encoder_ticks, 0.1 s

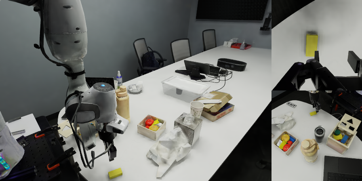R joints -31 30 3 -151 -6 180 -9, 349 -155 99, 0 6 -100, 25 97 5, 56. Camera 116 -632 675, 57 69 -45, 76 -65 -2
1697,2390,2085,328,1984,4099,1944,56

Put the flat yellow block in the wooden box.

1717,2451,2046,363,1985,4141,1954,56
